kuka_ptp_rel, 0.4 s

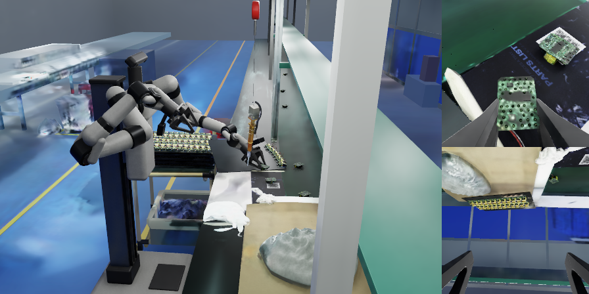R joints 51 73 127 -141 8 -67 -72, 280 -252 353, 78 -1 -62, 1 100 -1, 89. L joints -14 46 -29 -107 39 27 -6, 543 139 43, 68 -46 -57, -56 -83 0, 33. Camera 540 -1687 804, -10 93 -34, 99 11 0

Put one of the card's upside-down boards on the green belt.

R: GRIP(88.9)
L: PTP_REL {A1 -0.73, A2 -2.89, A3 1.41, A4 3.22, A5 -2.08, A6 -0.54, A7 -0.30}
L: GRIP(27.8)
